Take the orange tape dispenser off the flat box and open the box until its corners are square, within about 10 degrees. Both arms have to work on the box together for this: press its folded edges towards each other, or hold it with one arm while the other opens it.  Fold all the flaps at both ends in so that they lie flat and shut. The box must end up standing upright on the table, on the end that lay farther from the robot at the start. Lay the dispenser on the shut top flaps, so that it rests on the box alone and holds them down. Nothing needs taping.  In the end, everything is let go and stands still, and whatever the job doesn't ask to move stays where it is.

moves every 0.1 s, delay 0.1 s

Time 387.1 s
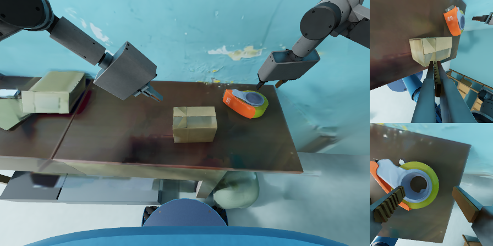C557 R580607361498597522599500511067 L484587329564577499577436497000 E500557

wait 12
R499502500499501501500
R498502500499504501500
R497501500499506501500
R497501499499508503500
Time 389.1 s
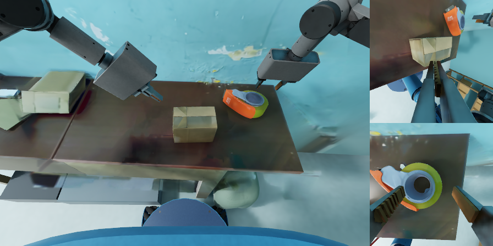C557 R579607360497598521599505490067 L484587329564577499577436497000 E500557

R496502498499516505500
R495502498499517505500
R495502498498518505500
R495502497498519505500
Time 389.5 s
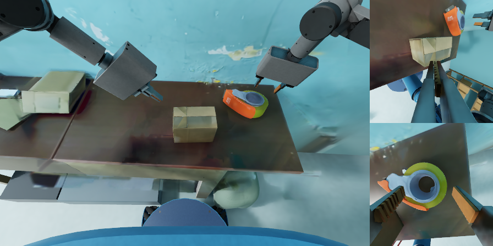C557 R577607359496598521593511465067 L484587329564577499577436497000 E500557

R495501497498520506500
R495502497498521506500
R494502497498521506500
R494502497497521506500
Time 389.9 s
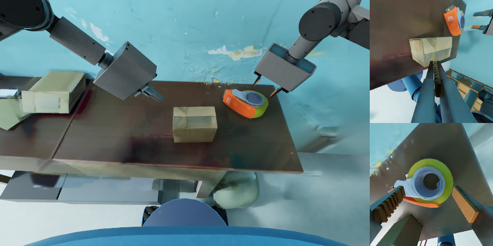C557 R575607357494598520576517437067 L484587329564577499577436497000 E500557

R495502497497522506500
R494502496497523506500
R494501496497523506500
R494501497497522506500
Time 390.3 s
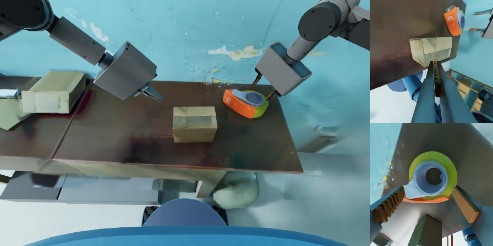C557 R572607356492598518548520414067 L484587329564577499577436497000 E500557

R494502497497522505500
R494502496497523505500
R494502496497522506500
R495502496497522506500
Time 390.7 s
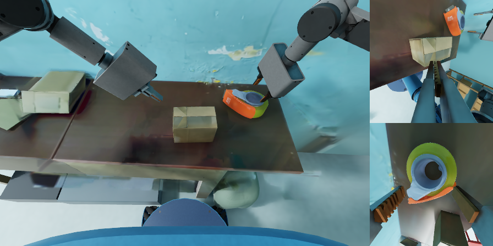C557 R570607354490598517513519403067 L484587329564577499577436497000 E500557

R495501497497522505500
R495501497496521505500
R495502496496520505500
R495502497497519504500
